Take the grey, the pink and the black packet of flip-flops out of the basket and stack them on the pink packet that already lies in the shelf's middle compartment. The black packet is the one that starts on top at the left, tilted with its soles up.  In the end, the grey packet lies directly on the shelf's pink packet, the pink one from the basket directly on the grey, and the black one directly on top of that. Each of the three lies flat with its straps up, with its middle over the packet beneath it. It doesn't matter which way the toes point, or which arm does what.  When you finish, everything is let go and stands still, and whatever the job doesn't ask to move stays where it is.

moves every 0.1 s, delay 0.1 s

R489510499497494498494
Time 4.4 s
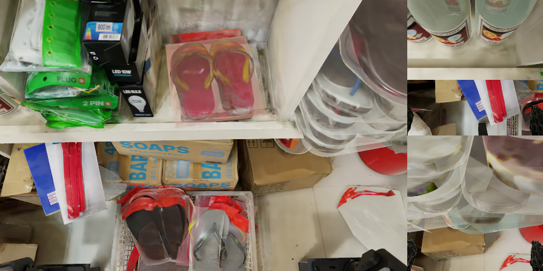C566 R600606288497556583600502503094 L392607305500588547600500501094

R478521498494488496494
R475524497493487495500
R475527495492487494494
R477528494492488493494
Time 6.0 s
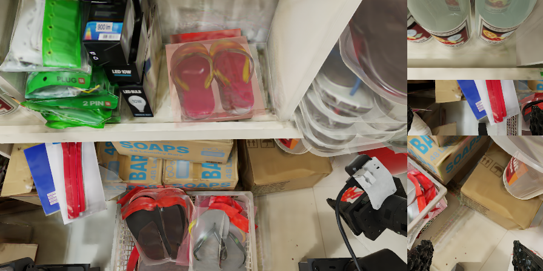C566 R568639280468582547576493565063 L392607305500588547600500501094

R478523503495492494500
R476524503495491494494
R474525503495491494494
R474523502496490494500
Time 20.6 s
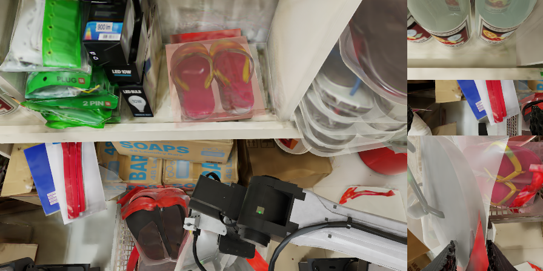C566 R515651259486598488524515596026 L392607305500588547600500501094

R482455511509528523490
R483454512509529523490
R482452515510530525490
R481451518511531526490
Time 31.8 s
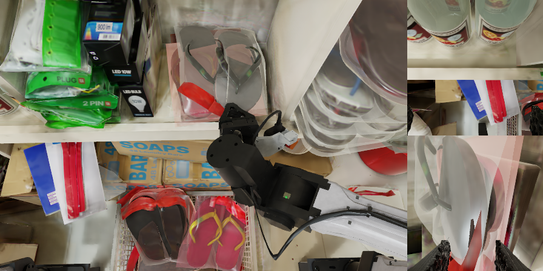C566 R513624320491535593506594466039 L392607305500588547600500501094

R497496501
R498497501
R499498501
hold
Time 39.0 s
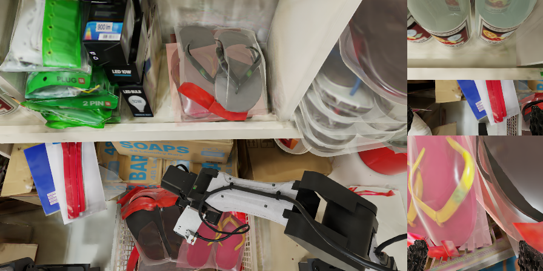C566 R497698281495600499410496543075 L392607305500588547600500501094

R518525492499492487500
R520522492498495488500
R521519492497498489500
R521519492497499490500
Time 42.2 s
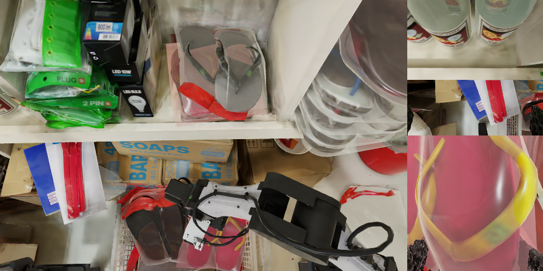C566 R504716278507600497408507539075 L392607305500588547600500501094

R497513501500503501500
R498513501500503501500
R498516501500503501500
R498519501500503501500
R498519501500503501500
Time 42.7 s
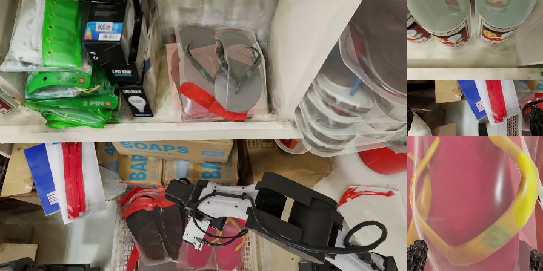C566 R504716279506600498408507539075 L392607305500588547600500501094

R499518501500503501500
R498518501500503501500
R498517500500503501500
R498517500500503501500
R498517500500503501500
R499517501500503501500
R499517501500503501500
R499517500
R499517500500503501500
R498516500500503501500
R499516500
R499516500500503501500
R499516500
R499516500500503501488
R499517500500503501488
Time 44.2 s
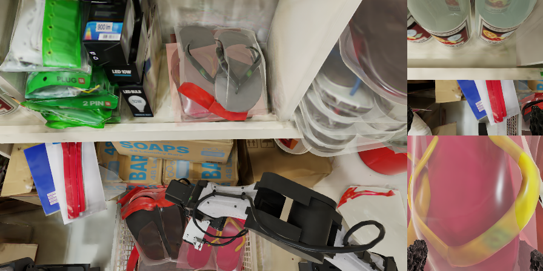C566 R503717279506600498408506539070 L392607305500588547600500501094

R500516500500503500493
R504515498499503499500
R504514498
R504514498
R504514498
R504514498
R504514498
R504514498
R504514498
R504514498
R504514498
R504514498
R504514498
R504514498
R504514498
R504514498
R504514498
R503505499
R502496499
R501493499499502499513
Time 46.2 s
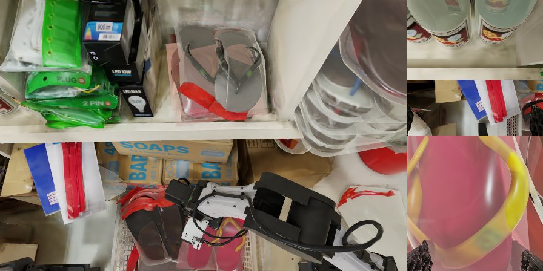C566 R502718279504600498408505540064 L392607305500588547600500501094

R501491499499502498513
R499491500500502499508
R496492501
R496492501
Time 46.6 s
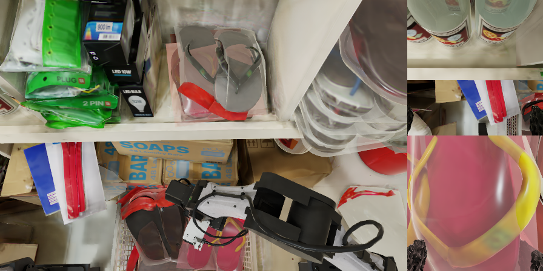C566 R504717278507600497409507540076 L392607305500588547600500501094

R496492502
R496492502
R496492502
R496492502
R496493502
R496493503
R496494503
R497494503
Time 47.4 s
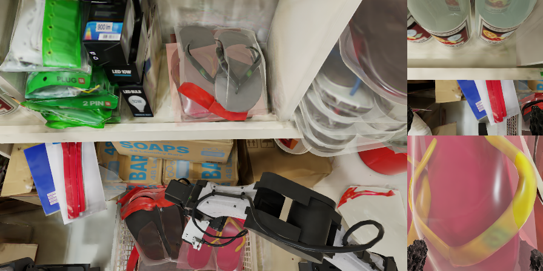C566 R504717278507600497410508542076 L392607305500588547600500501094

R497495502
R497496503
R497496503
R497496503
R497496502
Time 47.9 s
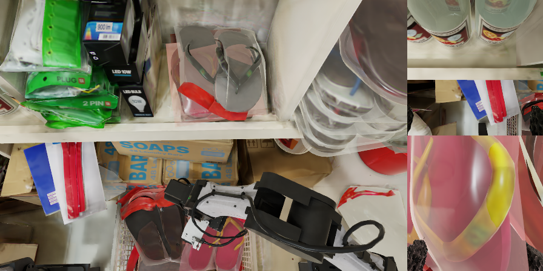C566 R503716278507600497410508542076 L392607305500588547600500501094

R498498502
R499499502
hold
hold
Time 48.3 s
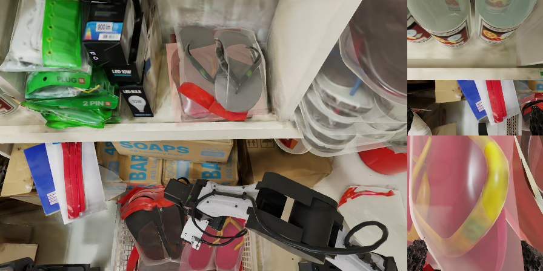C566 R503716279506600497410507542076 L392607305500588547600500501094

R499506499500499501490
R500510497500499501490
R500513496500499501494
R500514497
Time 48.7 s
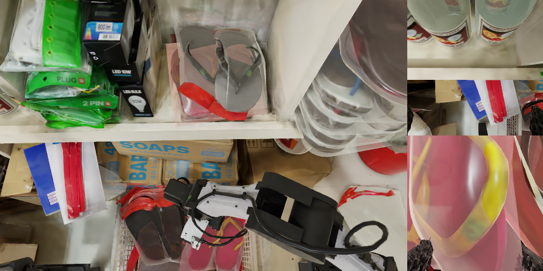C566 R503716279506600497410507542067 L392607305500588547600500501094

R502517497
R503520496
R504522496
R506525495
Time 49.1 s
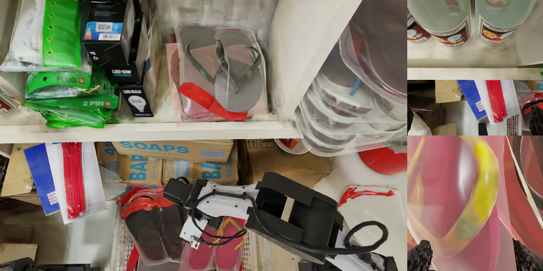C566 R502716279505600498409505542067 L392607305500588547600500501094

R506526495
R506526495
R506526495
R507526495
R507526494
R507526494
R507526495
R506524495
R505518495
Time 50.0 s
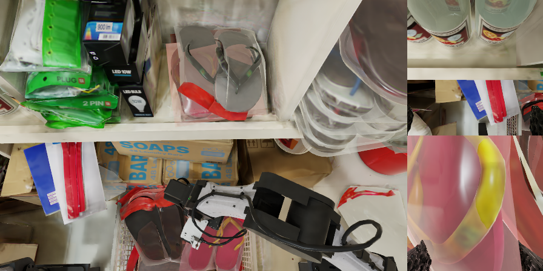C566 R503719279506600498409506542066 L392607305500588547600500501094

R503512496
R502511496
R502510496
R503510496
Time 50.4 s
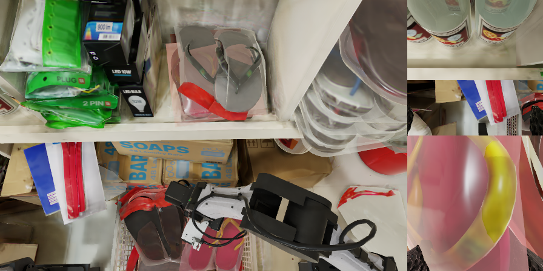C566 R503719279506600499409506542066 L392607305500588547600500501094

R502510497
R503510497
R502510497
R502510496
R503510497
R503510497
R503510496
R503510496498501499460
R503510497498501499460
R503509497498501499460
R503508497498501499460
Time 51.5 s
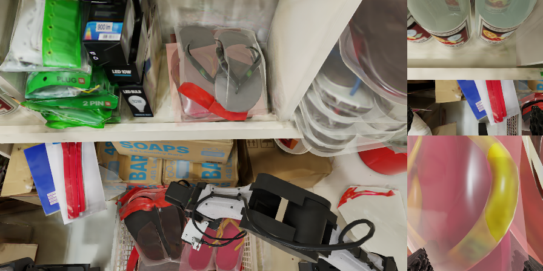C566 R503720279506600499409506542057 L392607305500588547600500501094

R503508497498501499460
R503508497
R503508497
R503508497
R503508497
R503508497
R503508497
R503508497
R503508497
R503508497
R503508497
R503508497
R503508497
R503508497
R504502495
R505495492
R506488490
R507481488
R507472485
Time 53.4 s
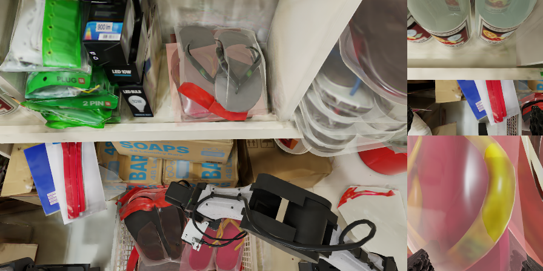C566 R503719278505600499409505541054 L392607305500588547600500501094

R508465484498501499460
R510456481498501499460
R510449479498501499460
R510440478498502499460
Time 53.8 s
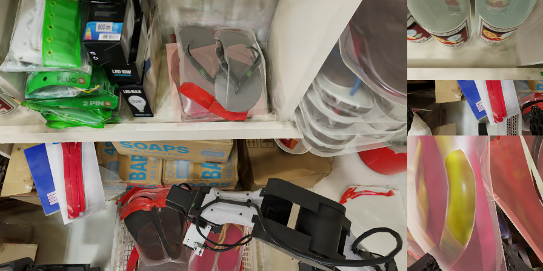C566 R505712274505600499408505539038 L392607305500588547600500501094

R508433479498503499463
R506424483498504500466
R509419485498504500470
R511416486498503499473
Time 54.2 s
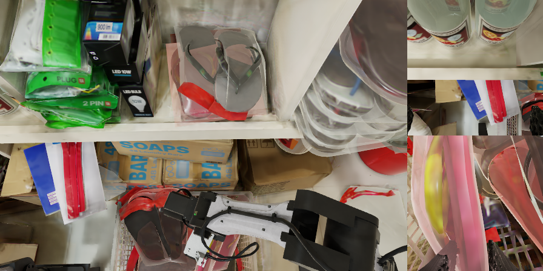C566 R505696269504600500408504539027 L392607305500588547600500501094

R513413485497503498473
R511432488497503498473
R513452490497503497490
R514470492497503496490
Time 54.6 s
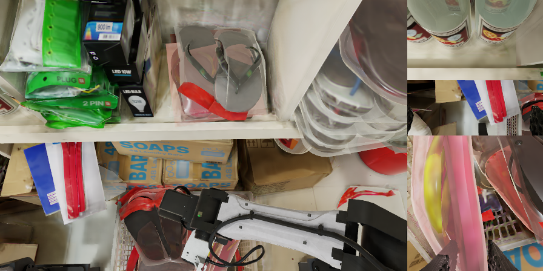C566 R505681268503600500408503540027 L392607305500588547600500501094

R513477492497502497490
R509477494498502499490
R507477494
R506478495
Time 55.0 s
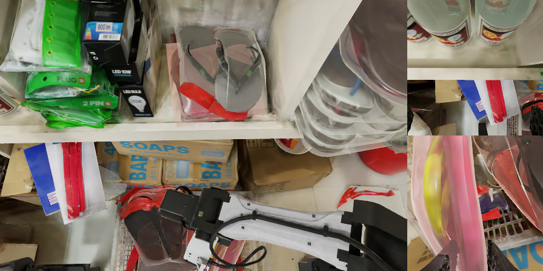C566 R507679267506600499409506541027 L392607305500588547600500501094

R504482496
R503489496
R503498497
R503502498
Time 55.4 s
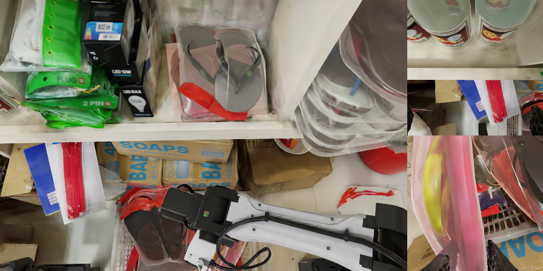C566 R508674266505600498409505542027 L392607305500588547600500501094

R501502499
hold
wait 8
R499492498498508502490
R497483497496516504490
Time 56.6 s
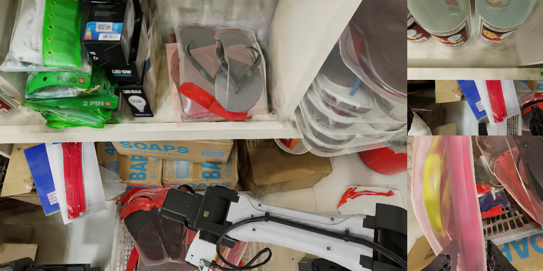C566 R508674266505600497410506543026 L392607305500588547600500501094

R497474495494522505490
R497466495493526507490
R498461494493528507490
R500461495492529507490
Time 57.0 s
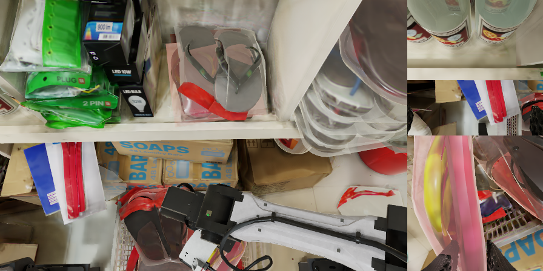C566 R507668263499600492420504560025 L392607305500588547600500501094

R502463494491529506490
R503464493491530506490
R503464493490530506490
R502463493490530506490
